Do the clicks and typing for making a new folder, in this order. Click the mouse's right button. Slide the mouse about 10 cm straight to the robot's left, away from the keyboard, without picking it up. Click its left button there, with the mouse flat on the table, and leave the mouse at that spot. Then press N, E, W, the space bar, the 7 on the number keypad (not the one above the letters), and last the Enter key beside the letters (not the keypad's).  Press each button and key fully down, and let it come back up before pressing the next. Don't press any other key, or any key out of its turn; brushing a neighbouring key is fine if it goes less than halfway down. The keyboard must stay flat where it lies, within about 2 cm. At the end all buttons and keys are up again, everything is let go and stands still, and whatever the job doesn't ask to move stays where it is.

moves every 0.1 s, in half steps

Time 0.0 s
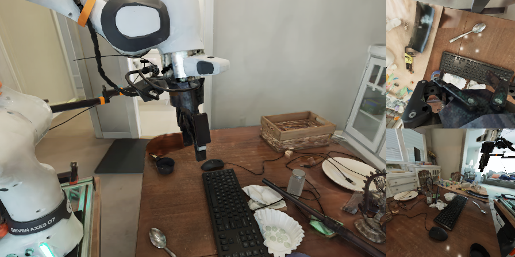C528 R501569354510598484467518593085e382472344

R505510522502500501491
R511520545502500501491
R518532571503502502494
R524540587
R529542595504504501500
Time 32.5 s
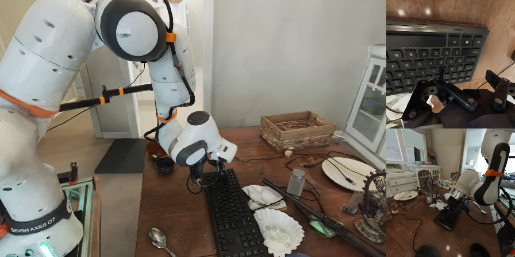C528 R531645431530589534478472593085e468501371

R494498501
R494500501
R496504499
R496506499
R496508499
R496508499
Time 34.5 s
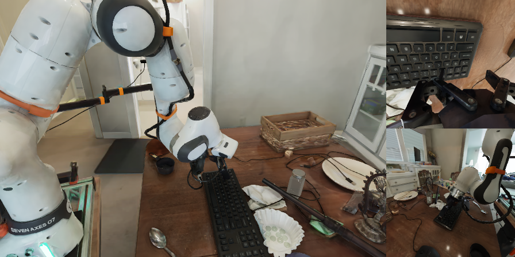C528 R531642433530589534479472594085e466499371

R486492522
R489506510
R493514500
R497520498
R498516499
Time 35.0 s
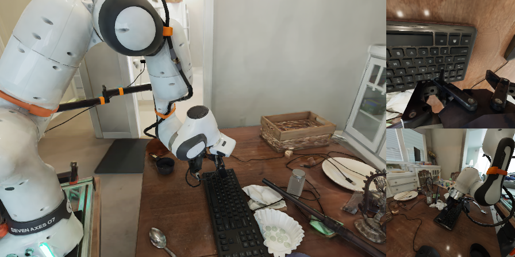C528 R529643435529590533479472594085e466499373

R502508501
R502502504
R502496504
R501496503
R502500501
R502504501
R502506501
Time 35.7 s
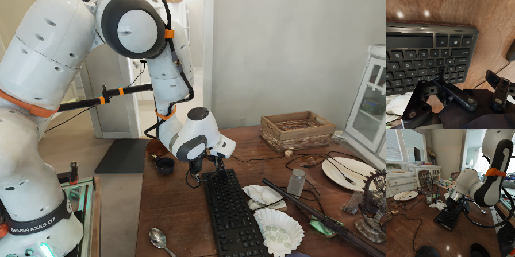C528 R530644436529590533479472594085e466500374

R502508501
R501508503
R501508503
R501508503
R501508503
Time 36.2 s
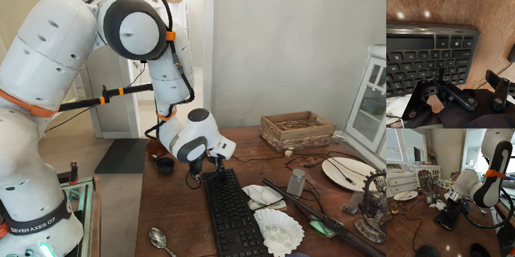C528 R530646436528590533480472594085e467501374

R501506503
R502506501
R502506501
R502506501
R500506500
R500506500
R500508500
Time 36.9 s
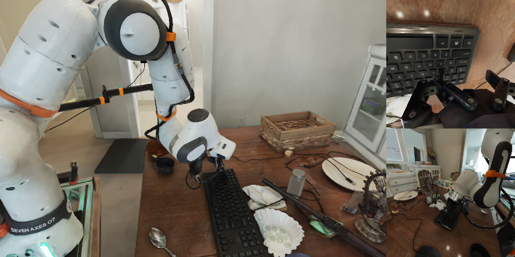C528 R530646436529590533480472594085e467501374

R498508499
R497474498
R495442497
R477434473
R457432448
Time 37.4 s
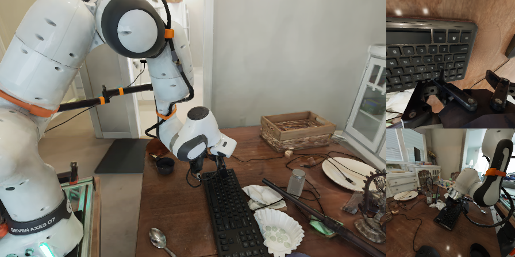C528 R531642436531589534480471594085e466499373

R443442434
R428460420
R423472417
R426482423
R434496436
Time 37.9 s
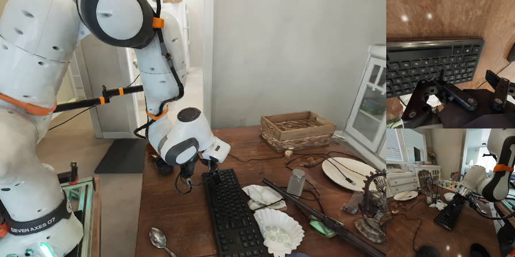C528 R523640423530590533483471594085e463494367

R445504452
R459502468501494498500
R470506480499492497500
R480512487499492497500
R486516489499492497500
